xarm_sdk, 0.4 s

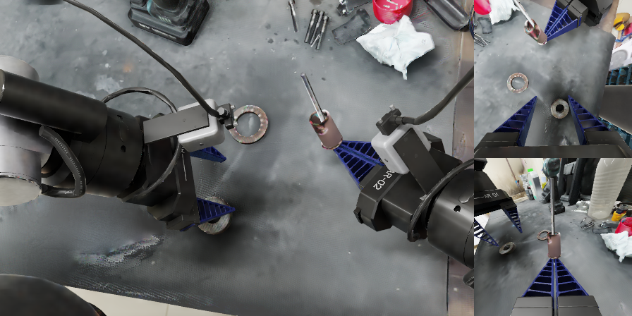R 347 -132 43, 54 77 -35, 78 -61 -15, 5. L 298 5 57, 4 -53 -85, -96 -26 11, 66. Camera 142 -181 717, 27 24 -93, 6 -97 -23
right.set_servo_cartesian([346.6, -132.5, 43.2, -157.0, -67.5, 30.4])
right.set_gripper_position(44)
left.set_servo_cartesian([298.4, 5.1, 56.8, 172.5, -31.2, -71.1])
left.set_gripper_position(544)

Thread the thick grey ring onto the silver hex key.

right.set_servo_cartesian([346.5, -132.6, 42.9, -157.1, -67.4, 30.4])
right.set_gripper_position(0)
left.set_servo_cartesian([267.1, 34.0, 41.7, 180.2, -30.2, -79.9])
left.set_gripper_position(556)
